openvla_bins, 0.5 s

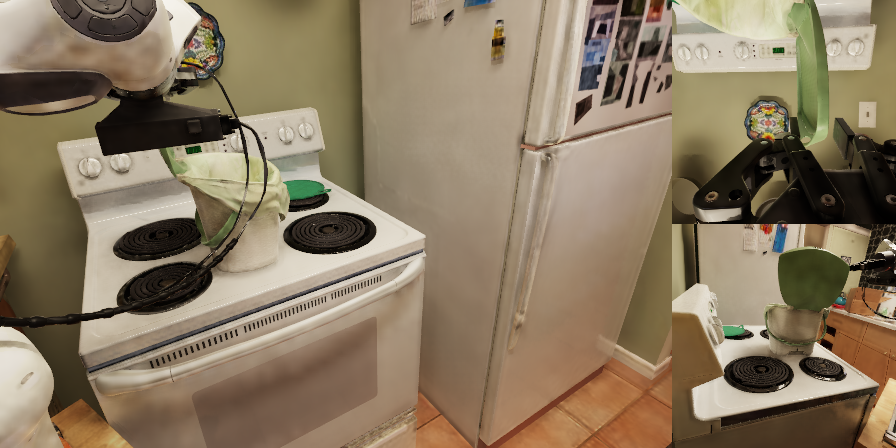R -290 -205 610, -34 -9 94, -93 20 -32, 38. Camera 457, -5 -90 -43

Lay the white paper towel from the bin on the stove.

163 128 149 69 153 159 108
